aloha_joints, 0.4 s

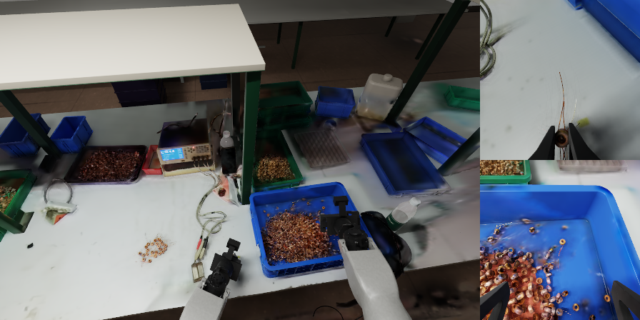R joints 5 -8 0 84 0 -28 0, 597 -299 155, 78 -8 -62, 1 -99 14, 89. L joints -10 9 -20 -78 1 18 0, 484 93 43, 70 -21 -68, -36 -93 -8, 11. Torso joints -80. Base. Camera 158 61 975, 66 0 -75, 0 -100 0
[-0.171, 0.160, -0.358, -1.354, 0.010, 0.315, -0.008, 0.13, 0.079, -0.139, 0.001, 1.464, 0.004, -0.494, -0.007, 0.99, -0.080, 0.000, 0.000, 0.000]

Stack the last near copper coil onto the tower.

[-0.169, 0.159, -0.359, -1.352, 0.010, 0.314, -0.009, 0.12, 0.079, -0.139, 0.001, 1.464, 0.004, -0.494, -0.007, 0.99, -0.080, 0.000, 0.000, 0.000]
